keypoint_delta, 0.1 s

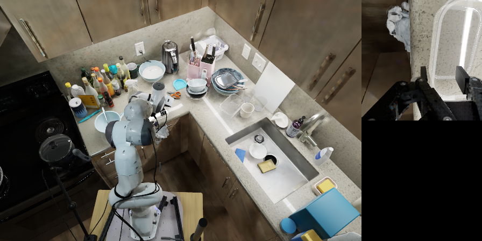R -135 1337 965, -4 98 17, -49 -17 86, 44. Camera 1604, 1 83 55, 100 -1 0

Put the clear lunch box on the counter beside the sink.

R497506497487500498497501493
